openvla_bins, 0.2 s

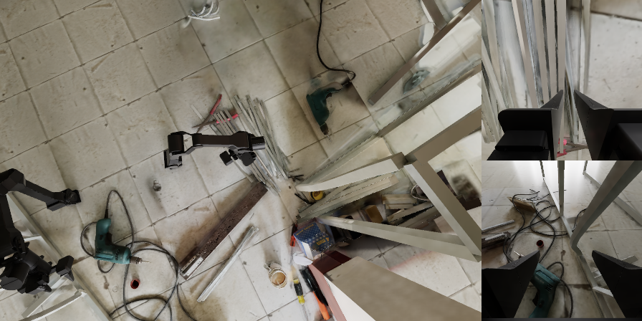R -671 459 1014, 33 76 56, -90 42 -5, 86. L -9 -40 1319, -4 15 99, -83 55 -11, 17. Camera 1347, 0 -15 -99

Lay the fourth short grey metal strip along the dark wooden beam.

128 128 128 128 128 128 255 131 127 133 129 128 127 53
